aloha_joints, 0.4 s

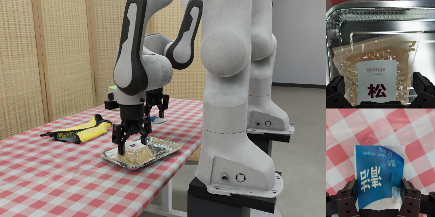R joints -1 9 27 -153 -10 159 19, 364 -55 64, -2 0 -100, -49 -87 1, 52. L joints 9 3 -14 -172 7 175 -40, 299 215 35, 0 0 -100, -28 -96 0, 85. Camera -181 968 385, 43 -87 -24, -90 -44 -1
[0.158, 0.047, -0.236, -3.007, 0.121, 3.050, -0.701, 1.00, -0.025, 0.150, 0.476, -2.667, -0.176, 2.778, 0.337, 0.61]

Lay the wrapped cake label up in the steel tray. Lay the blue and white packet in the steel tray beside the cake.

[0.199, -0.028, -0.332, -3.020, -0.056, 2.991, -0.579, 1.00, 0.036, 0.151, 0.540, -2.660, -0.218, 2.780, 0.283, 0.15]
